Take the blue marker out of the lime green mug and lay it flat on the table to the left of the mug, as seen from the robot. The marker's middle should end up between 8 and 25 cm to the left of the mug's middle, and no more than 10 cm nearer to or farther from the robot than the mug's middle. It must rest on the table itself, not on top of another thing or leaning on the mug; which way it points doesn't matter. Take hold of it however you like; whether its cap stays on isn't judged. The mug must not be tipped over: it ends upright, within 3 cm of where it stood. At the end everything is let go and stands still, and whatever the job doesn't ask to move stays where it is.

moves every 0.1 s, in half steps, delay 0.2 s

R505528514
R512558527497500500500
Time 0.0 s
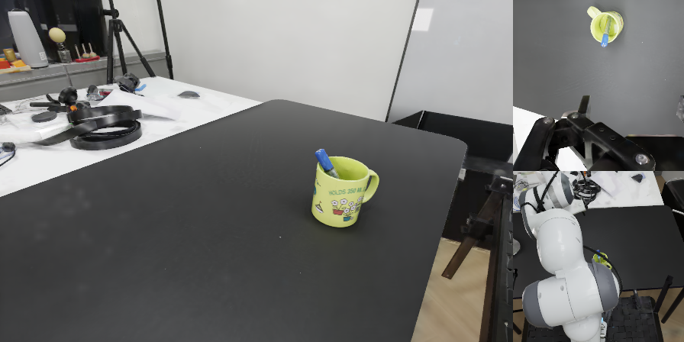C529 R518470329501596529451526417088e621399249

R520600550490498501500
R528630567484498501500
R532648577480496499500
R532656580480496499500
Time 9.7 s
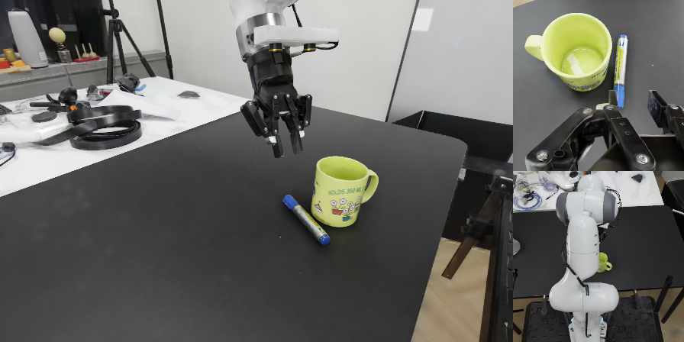C529 R515552359524584452412498452037e555419316

R500520497496512493500
R501514499496510493500
R500510500499508493500
R499506501499508493500
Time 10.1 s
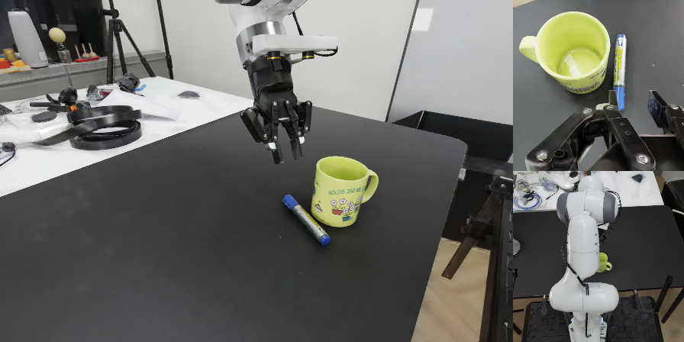C529 R515554358524583450411498454037e555420317

R497504500499508493500
R499504499497508494500
R499506499497506494500
R500506500497506494500
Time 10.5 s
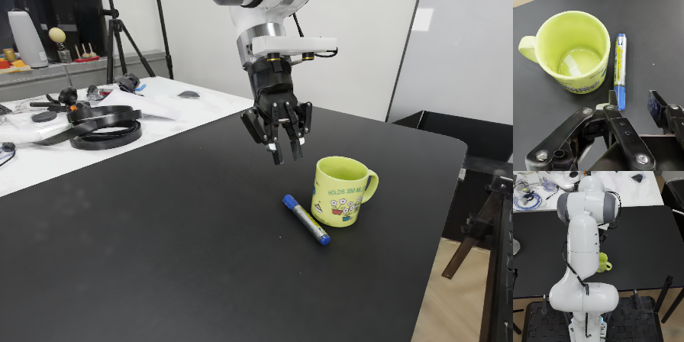C529 R515554358524583450411498455037e554421318

R500504500
hold
hold
hold
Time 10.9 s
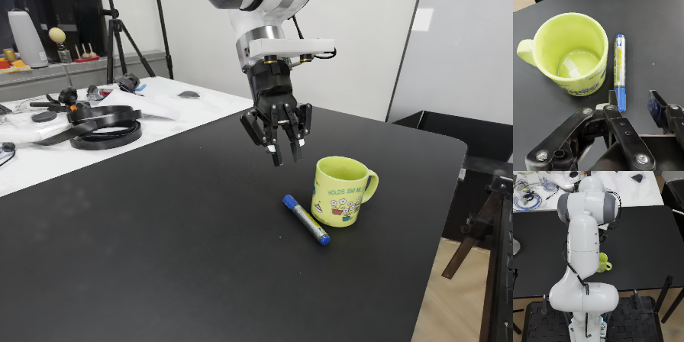C529 R515555358525582448410500457037e554422318

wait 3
R502522496
R503546494501502501500
R503566492
R503576492504504502500
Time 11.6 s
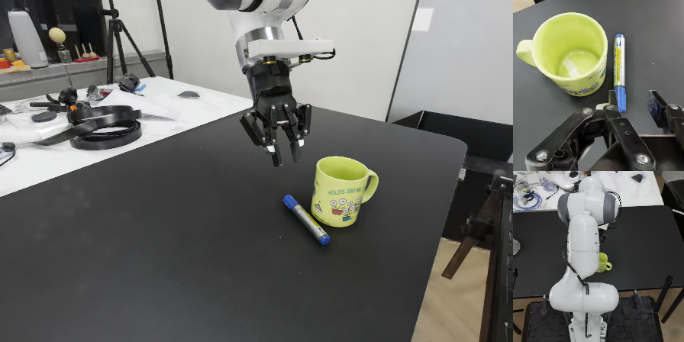C529 R515556358525581447409500458037e553423319

R503566494
R500556494506502503500
R499546496504500504500
R497540494504500504500
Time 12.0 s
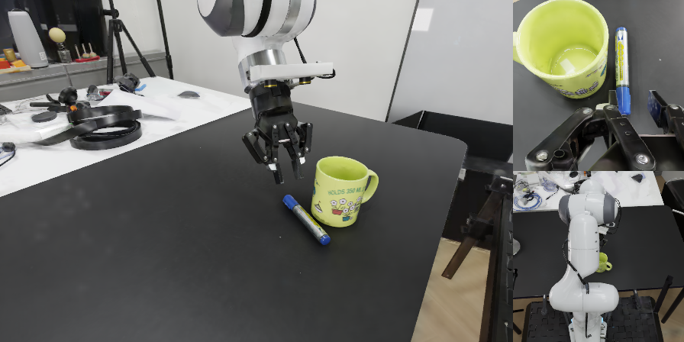C529 R516565357524581447409501460037e551427321

R496530496506500506500
R496528496506500506500
R497526494504498504500
R499528493504498504500
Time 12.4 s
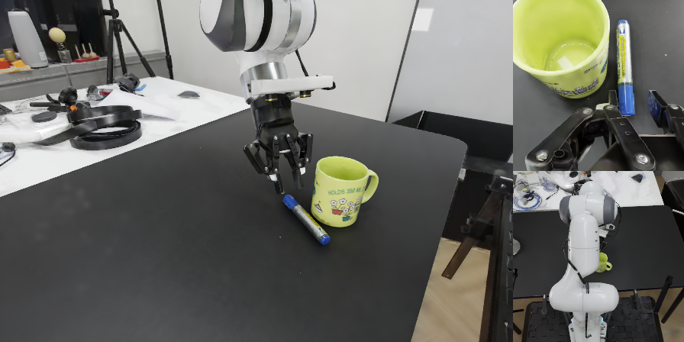C529 R516569356524581447408501461037e550429322

R497526491504498504500
R497528491504498504500
R497528491504498504500
R497522494504498504500
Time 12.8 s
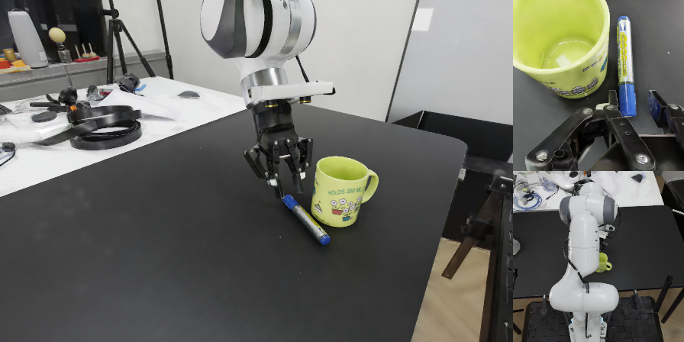C529 R516571356524581447408501461037e550430323

R496518496506498506500
R497514497506498506463
R496510496506498506463
R496510496503498506466
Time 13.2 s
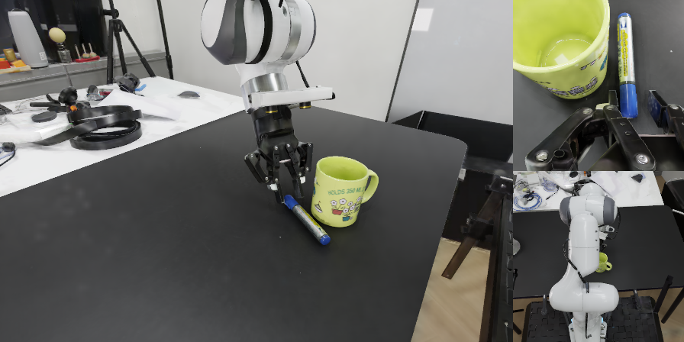C529 R517573356524581447408501461034e549431323

R496508496503498506476
R499506496503498506485
R499506496503498506485
R499506496501498504485
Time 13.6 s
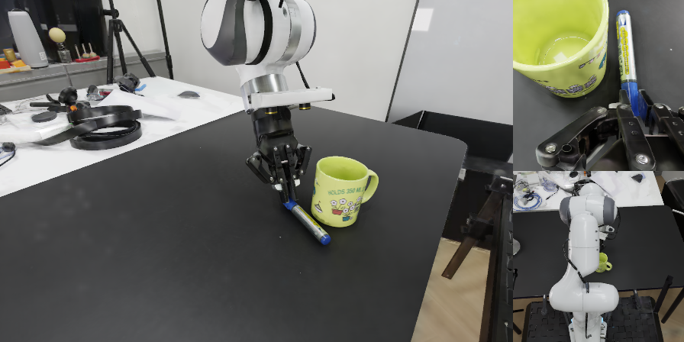C529 R516573356524582447408501461016e549431323

R499506496
R499506496
R499506496
R499506496
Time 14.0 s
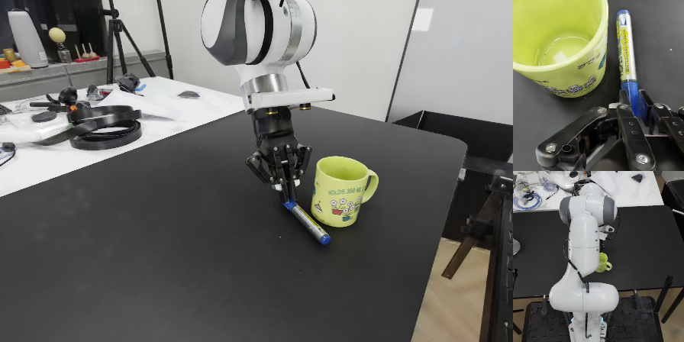C529 R516573355523582448408501460016e549431323

R500506497
R500506497
R500506497
R500506497
R500506497
R500506497
R500506497
R500506497
R495484489
R491464481
R478450460
R469438444
R465438437
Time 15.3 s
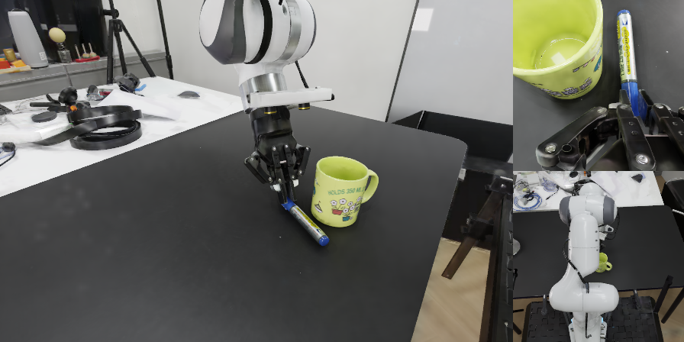C529 R514572354523582448409500460016e550429321

R461454427
R462472423
R467486427
R479494449
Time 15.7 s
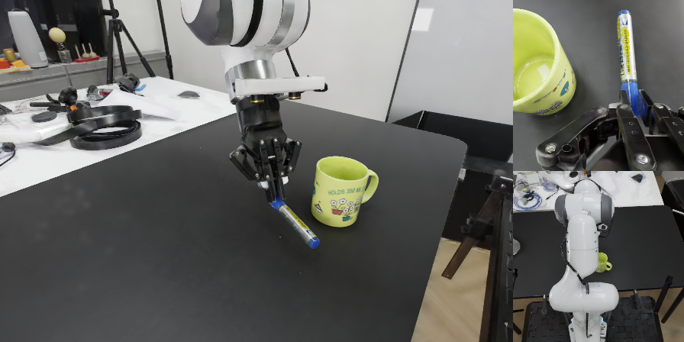C529 R507566344522582447409498459016e550425317

R485506464
R491514476
R493518481
R493520484
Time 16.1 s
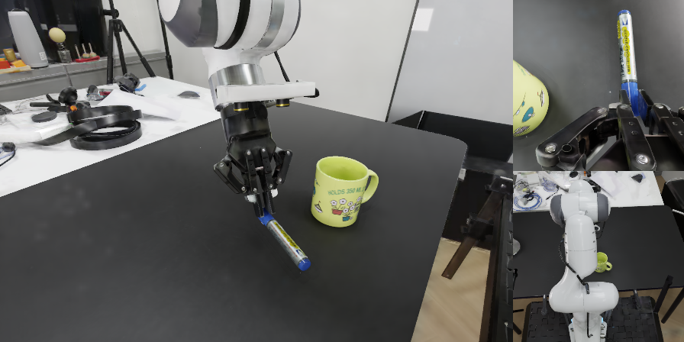C529 R504567336523582448409499458016e548424314

R490520487
R492516491
R493516496
R496516498
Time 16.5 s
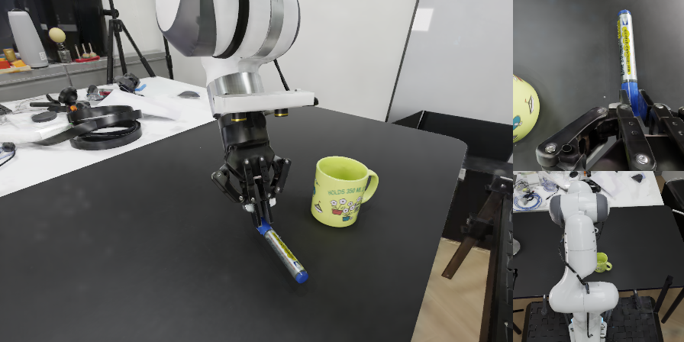C529 R503570334522582448409498459016e547424314

R496518501
R496520501
R494516500
R493512501
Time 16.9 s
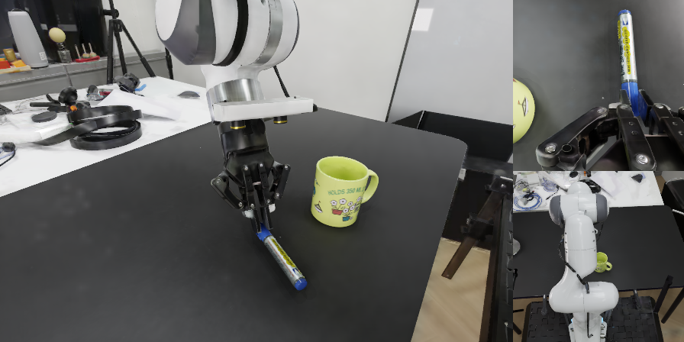C529 R503572333522582448409499459016e546426315

R491506503
R493502504
R491502505
R491502505
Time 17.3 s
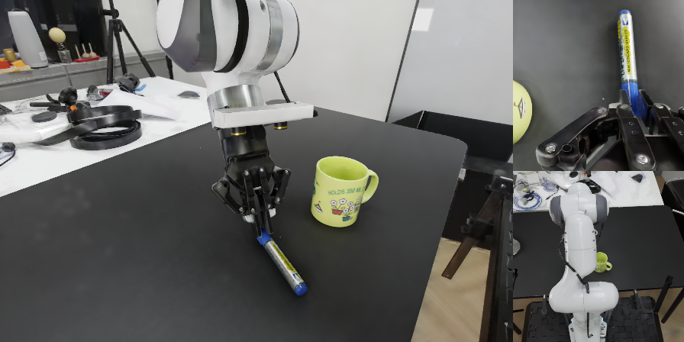C529 R503573333522582448409499459016e546426315

R493502504
R494502503
hold
hold
hold
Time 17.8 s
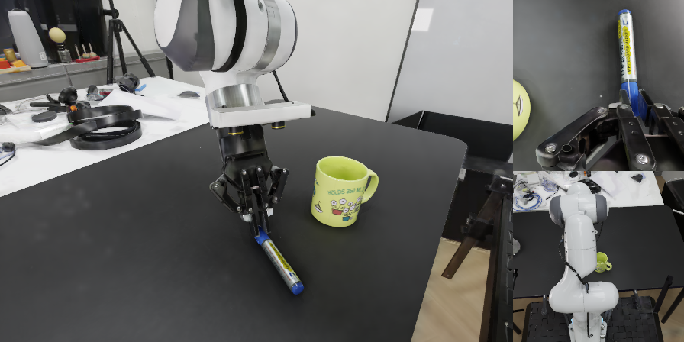C529 R502573334522583448408499460016e546427315

hold
hold
R503500500500500500535
R503500500500500500535
R503500500500500500535
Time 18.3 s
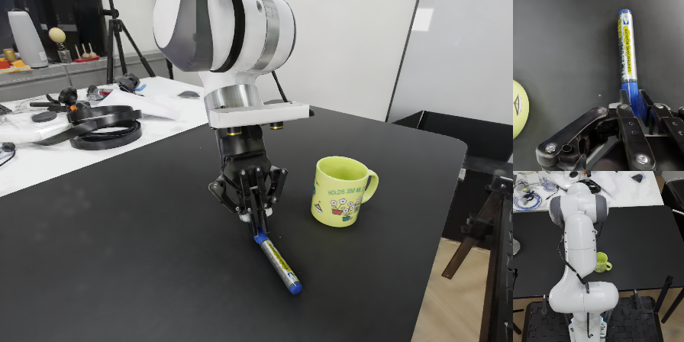C529 R502573334522583448408499460016e546427315

R503498500500500500525
R501496501500500500516
R501496501500500500506
R501496501
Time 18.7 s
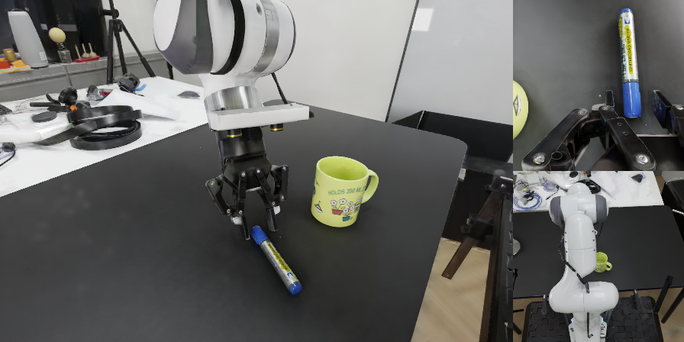C529 R502574333522582448408500460051e545427315

R503496500
R503496500
R503496500
R501496499
R501496499
R501496499
R498468504500500500538
R496440510500500500538
R495398515500500500535
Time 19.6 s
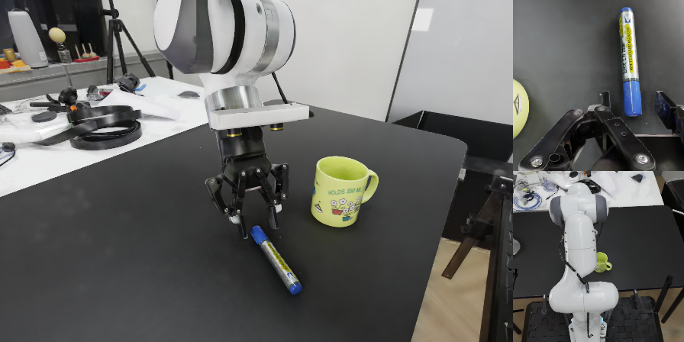C529 R502573334522583448408500460053e546426315

R495368518501500499526
R498358516501498499516
R504360510501498499507
R510406507
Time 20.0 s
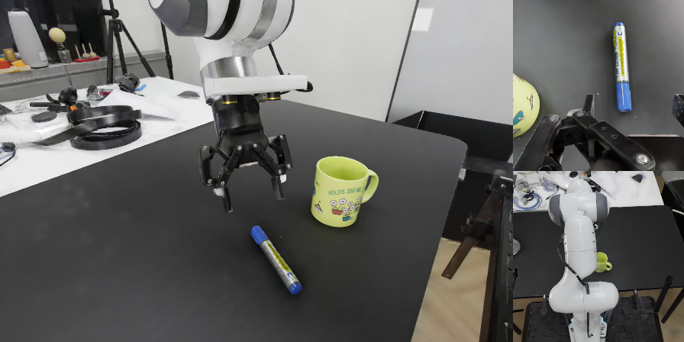C529 R499558336521582447408498461089e550420312

R514450503
R518488502504498496500
R521506499503498494500
R521510499503496494500
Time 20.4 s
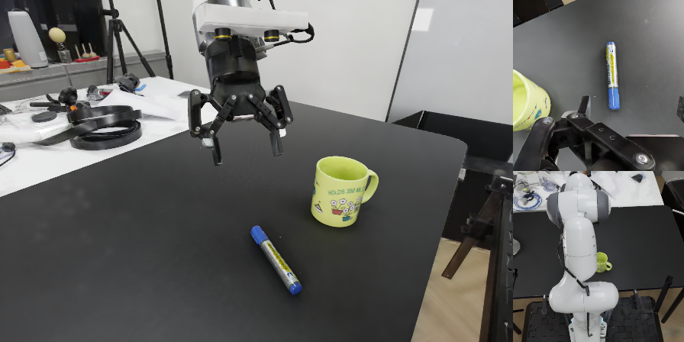C529 R498545337520583447408497461089e554414308

R516508502504496496500
R511504503
R504502502
hold
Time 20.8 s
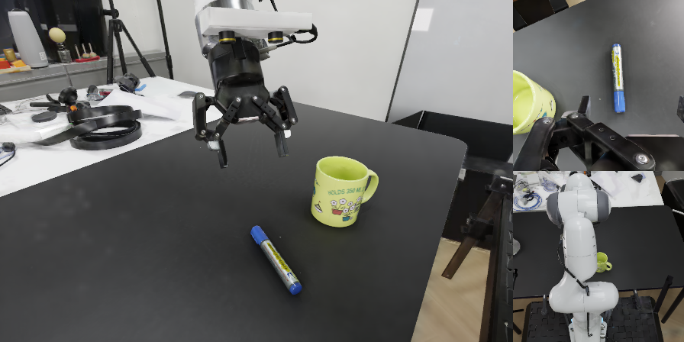C529 R501546337523582448409500460089e554414308

hold
R496500501
R496500501
hold
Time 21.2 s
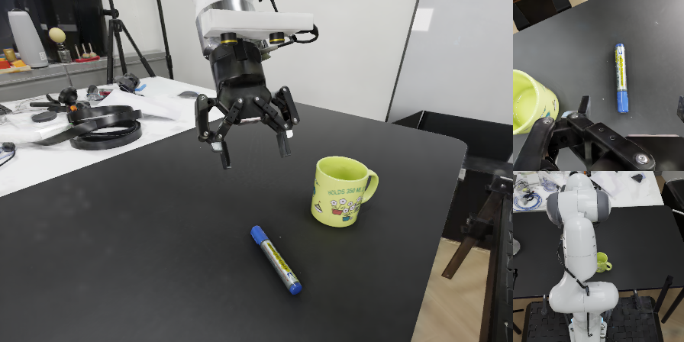C529 R501546337523582448409500459089e554414308

hold
hold
hold
hold
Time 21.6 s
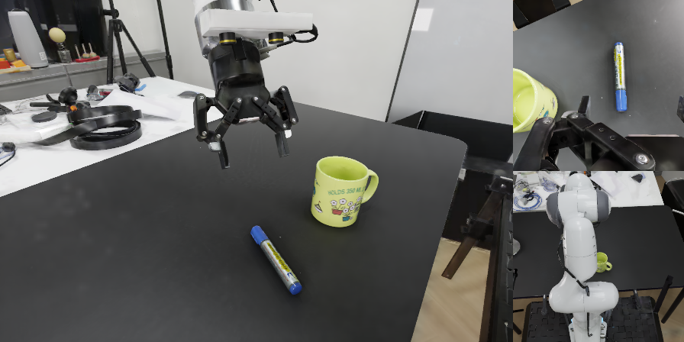C529 R501546337523583449409500459089e555414308

hold
hold
hold
hold
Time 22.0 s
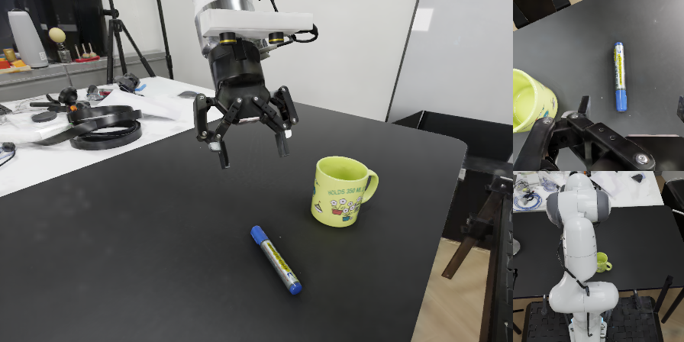C529 R501546337523583449409500459089e555414308

hold
hold
hold
hold
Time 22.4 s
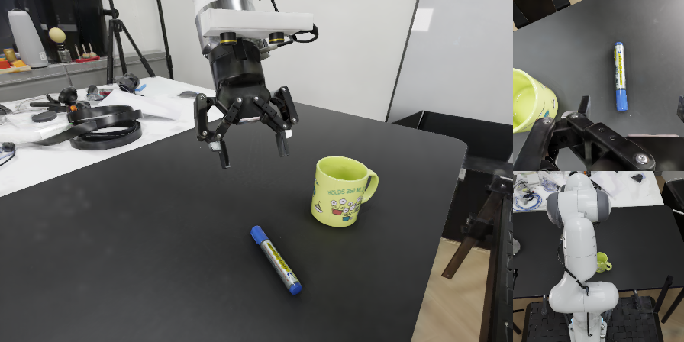C529 R501546337523583449409500460089e555414308

hold
hold
hold
hold
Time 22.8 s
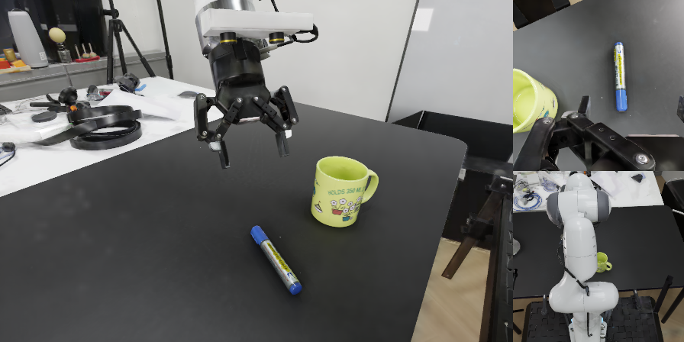C529 R501546337523583449409500460089e555414308

done
